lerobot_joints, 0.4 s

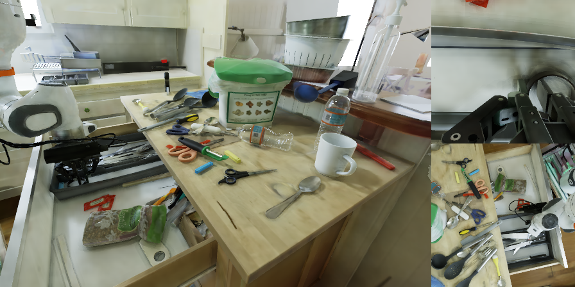R joints 21 22 0 -162 7 183 -59, 321 112 -168, 0 -1 -100, -95 31 0, 20. Camera 186 -630 330, 66 59 -47, 68 -73 4
{"j1.pos": 21.0, "j2.pos": 21.6, "j3.pos": 0.2, "j4.pos": -161.7, "j5.pos": 7.1, "j6.pos": 183.4, "j7.pos": -58.8, "grip.pos": 22}

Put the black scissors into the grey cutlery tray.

{"j1.pos": 21.3, "j2.pos": 21.1, "j3.pos": 0.0, "j4.pos": -161.9, "j5.pos": 7.4, "j6.pos": 183.1, "j7.pos": -58.8, "grip.pos": 23}
